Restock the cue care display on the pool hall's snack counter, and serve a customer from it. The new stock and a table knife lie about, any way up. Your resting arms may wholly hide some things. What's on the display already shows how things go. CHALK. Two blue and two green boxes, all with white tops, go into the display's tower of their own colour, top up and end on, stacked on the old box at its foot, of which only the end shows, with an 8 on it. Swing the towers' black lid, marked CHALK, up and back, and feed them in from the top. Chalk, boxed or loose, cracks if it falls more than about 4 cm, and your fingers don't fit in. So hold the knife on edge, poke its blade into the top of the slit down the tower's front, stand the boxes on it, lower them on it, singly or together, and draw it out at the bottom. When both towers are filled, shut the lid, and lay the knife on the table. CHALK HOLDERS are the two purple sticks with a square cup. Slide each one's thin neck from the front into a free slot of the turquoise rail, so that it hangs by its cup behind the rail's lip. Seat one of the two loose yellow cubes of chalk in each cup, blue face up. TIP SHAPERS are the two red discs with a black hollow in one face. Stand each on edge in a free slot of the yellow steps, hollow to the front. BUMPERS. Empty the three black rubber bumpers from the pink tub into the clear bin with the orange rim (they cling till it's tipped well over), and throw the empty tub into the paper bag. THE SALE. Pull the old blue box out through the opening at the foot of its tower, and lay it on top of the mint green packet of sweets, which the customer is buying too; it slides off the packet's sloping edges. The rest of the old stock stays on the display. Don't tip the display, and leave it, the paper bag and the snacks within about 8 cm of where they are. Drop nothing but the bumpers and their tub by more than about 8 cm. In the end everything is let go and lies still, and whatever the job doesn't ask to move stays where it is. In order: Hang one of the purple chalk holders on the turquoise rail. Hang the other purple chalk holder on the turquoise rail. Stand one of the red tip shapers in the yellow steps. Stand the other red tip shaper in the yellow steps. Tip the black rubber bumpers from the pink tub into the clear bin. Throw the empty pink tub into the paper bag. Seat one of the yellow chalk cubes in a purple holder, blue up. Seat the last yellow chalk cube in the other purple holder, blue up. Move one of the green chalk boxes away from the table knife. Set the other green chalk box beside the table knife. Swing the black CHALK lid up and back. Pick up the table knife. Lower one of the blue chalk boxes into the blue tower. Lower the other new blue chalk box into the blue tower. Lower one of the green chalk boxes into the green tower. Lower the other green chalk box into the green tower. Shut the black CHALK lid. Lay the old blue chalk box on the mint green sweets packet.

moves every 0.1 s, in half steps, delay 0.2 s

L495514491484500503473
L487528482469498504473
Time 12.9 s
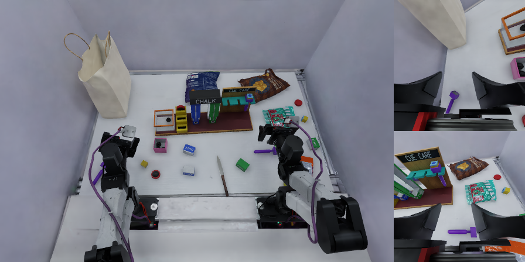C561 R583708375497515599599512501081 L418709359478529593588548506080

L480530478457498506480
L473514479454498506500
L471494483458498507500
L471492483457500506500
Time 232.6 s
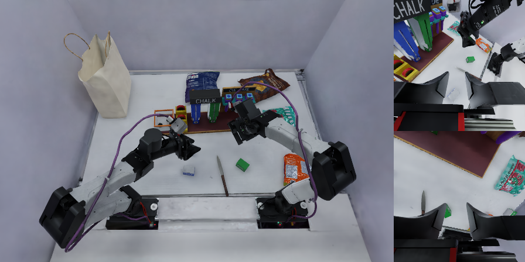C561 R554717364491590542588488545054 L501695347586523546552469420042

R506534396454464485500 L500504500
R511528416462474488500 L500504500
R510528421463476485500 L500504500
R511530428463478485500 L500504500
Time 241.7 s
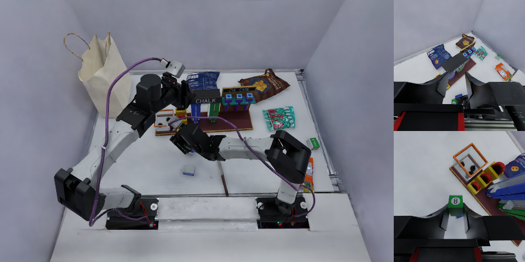C561 R480715363439553559562485577032 L495658383563524574578483439042

R381410507529510560490
R391410506526510560490
R388414501526510562490
R391416495525510564490
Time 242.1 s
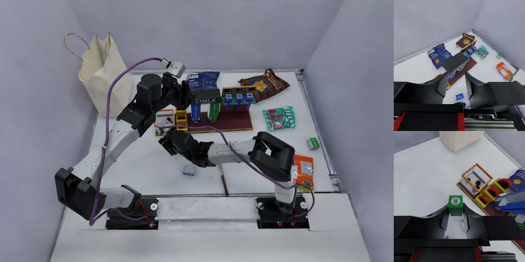C561 R467715362434539564565487575032 L495659383563525574578484439042

R398416494523510562490
R400422487522510564490
R402426483522510564490
R409426485520510562490
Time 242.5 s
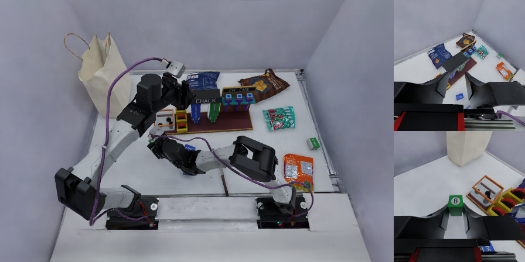C561 R452716360429522568568492573032 L495659383563525574578484439042

R418444480516508558490
R425456476515506553490
R431462476515504550490
R445480480513504542490
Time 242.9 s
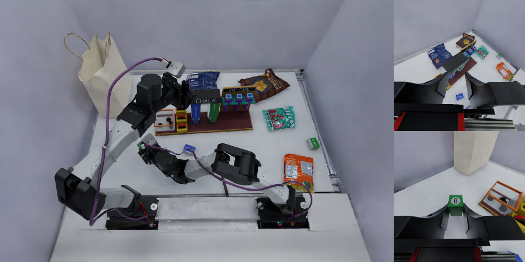C561 R440720357428506570570499572032 L495659383563525574578484439042

R461492484512504535490
R476478492510504529490
R489472497507504523490
R495466497505504517490
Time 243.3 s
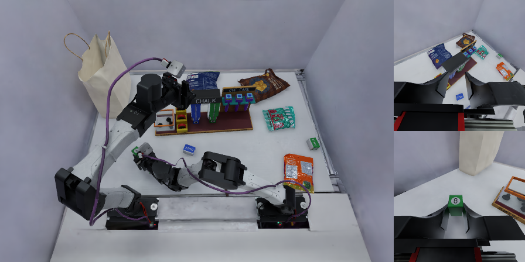C561 R434730354428498570570501572032 L495659383563525574578484439042

R496464496505502514490
R496474496505502512490
R498480494504502510490
R499486493504502507490
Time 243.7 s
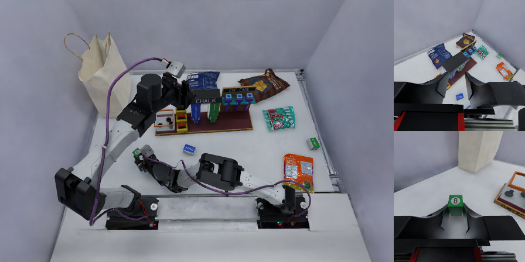C561 R434731354429498570570501571032 L495659383563525574578484439042

R499486493504502507490
R499486493504502507490
R499488493502502506490
R499492493502500506490
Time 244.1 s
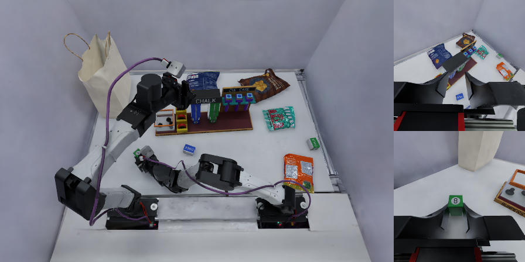C561 R434733354429500571571500571032 L495659383563525574578484439042

R499488493502500506490
R499488493502500506490
R499488493502500506490
R499488493502500506490
R499488493502500506490
R499488493502500506490
R499488493502502506490
R499488493
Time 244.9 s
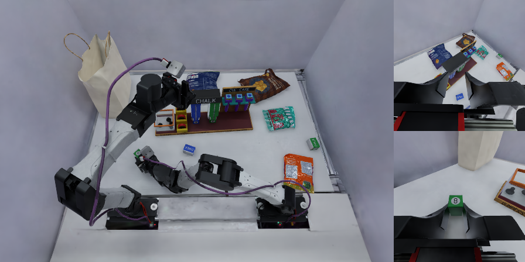C561 R435734354429499571571500571032 L495658382563524574578484439042

R499490496
R499490501
R501494504
R500496506
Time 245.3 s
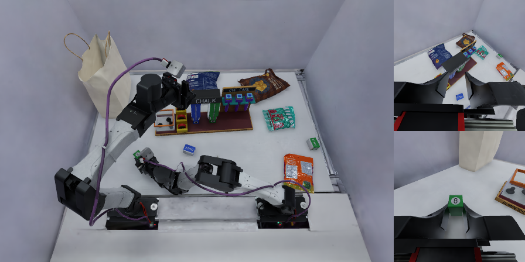C561 R434733353429497571571501571032 L495658382563524574578484439042

R501498504
R500498503
R500498503
R500498503
R500498503
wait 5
R500498503500500500522
R500498503500500500522
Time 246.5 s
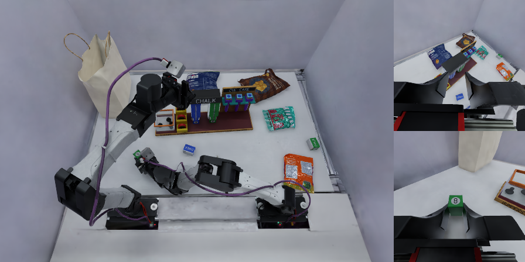C561 R434733353430497571571501570032 L495658383563524574578484439042

R499498501500498500519
hold
hold
hold
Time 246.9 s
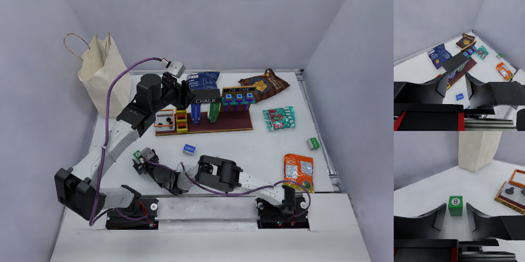C561 R434733353430497571571501570053 L495658383563524574578484439042

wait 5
R513476488500502503520
R527452476501504507520
R543426470499506511514
R544384466499508523500
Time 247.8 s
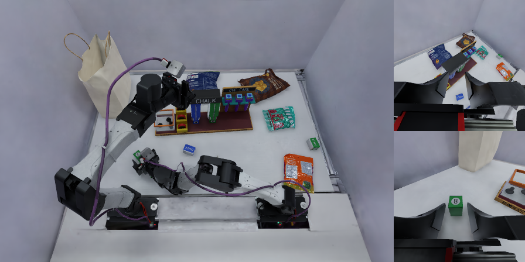C561 R436735352429500571571499571072 L495658383563524574578484439042

R551348468498512531500
R561340472495516534500
R579360483493520528500
R591384494489522521500
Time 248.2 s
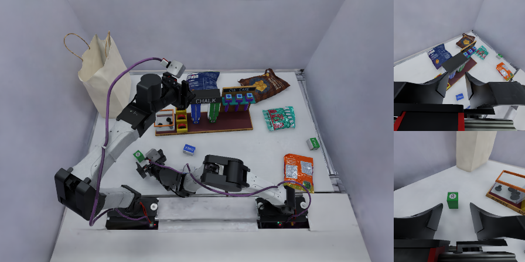C561 R444723348431497573573502569073 L495658383563524574578484439042

R599396506488526519500
R605398513485526519500
R607402518483528517500
R612408521484528515500
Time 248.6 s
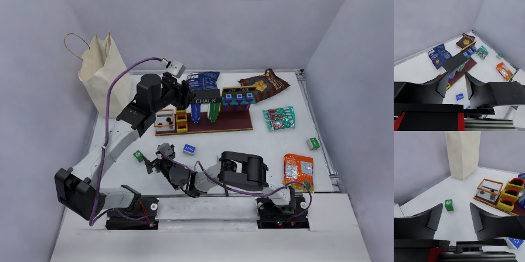C561 R458706348439494579578512561073 L495658383563524574578484439042

R616418525484530512500
R620432530483530507500
R614450535483530505500
R607464536483530502500
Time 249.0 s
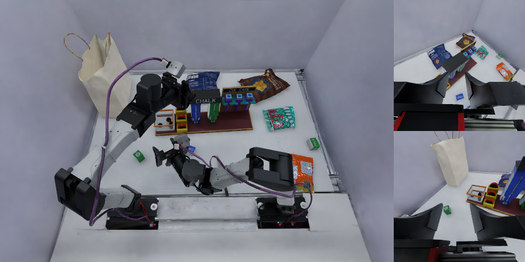C561 R471691349447493584582522553073 L495658383563524574578484439042

R597478531483526499500
R595490528483526496500
R598494528483526496500
R599492530486528496500
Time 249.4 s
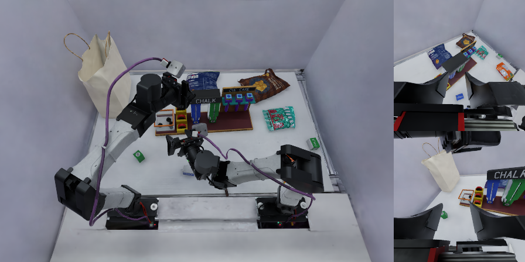C561 R487679354458495591586531541073 L495658383563524574578484439042

R602496530486530496500
R603500532486530496500
R603504532486530496500
R606510532485532495500
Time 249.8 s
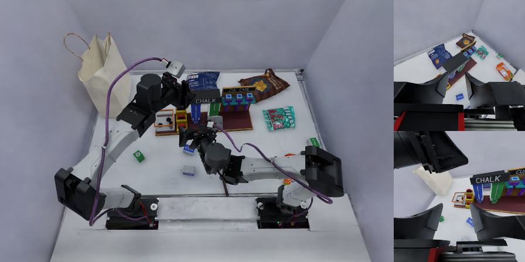C561 R499674358469499595589535529073 L495658383563524574578484439042

R606514532485534495500
R604518530486534494500
R606526529485536492500
R609530529485536492500
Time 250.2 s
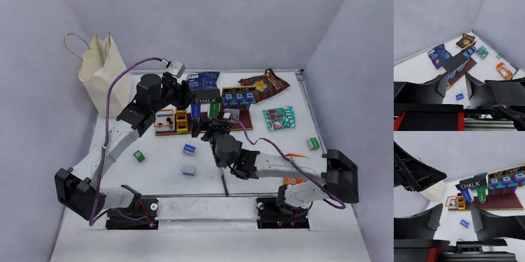C561 R513670363482502598591539515073 L495658383563524574578484439042

R607534528486536491500
R609538526486538491500
R609542523486538491500
R605544522486538491500
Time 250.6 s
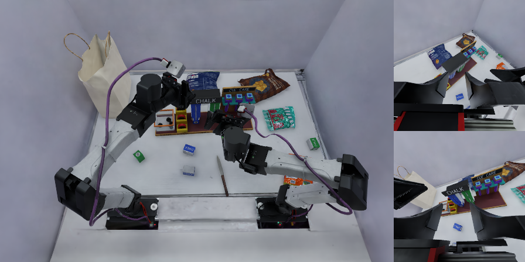C561 R527670368498507600592540500073 L495658383563524574578484439042

R606548520488538489500
R607550518488540489500
R602552516488538489500
R604554515488540489500
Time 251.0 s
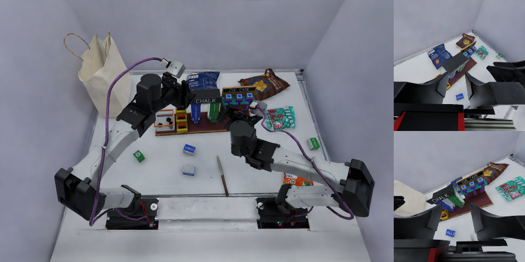C561 R541674372514511598591538483073 L495658383563524574578484439042

R605554513488540489500
R604554509488540489500
R604556506488540489500
R602558503488540489500
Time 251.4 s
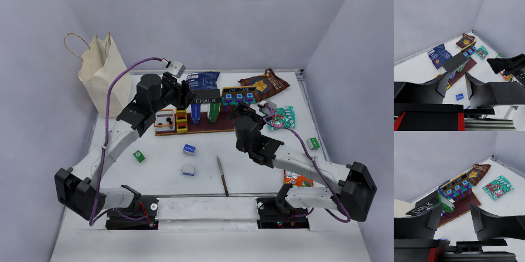C561 R554680376530515594587536466073 L495658383563524574578484439042

R600558502488538489500
R601562499487540488500
R599566497485540486500
R598568496484538485500
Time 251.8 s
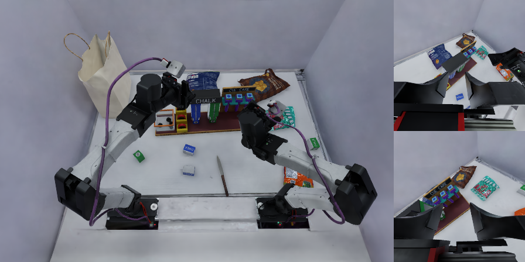C561 R567685378545518587581534451073 L495658383563524574578484439042

R598570493484538485500
R600568489484540488500
R594564488485538489500
R596564484484538488500
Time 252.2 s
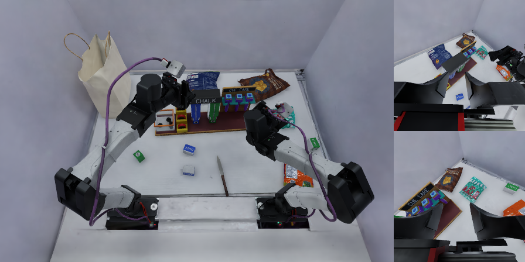C561 R580693379559521578573528437073 L495658383563524574578484439042

R596566479484538488500
R595564477484538488500
R595562474484538491500
R594560473484538491500
